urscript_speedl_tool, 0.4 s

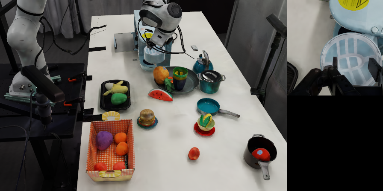R 64 750 1302, -19 82 54, 95 1 32, 56. Camera 962, 0 64 77, 100 0 0

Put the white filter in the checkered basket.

speedl(in_tool([0.001, -0.001, 0.039, -0.01, 0.00, 0.01]), a=5)
rq_move(93)
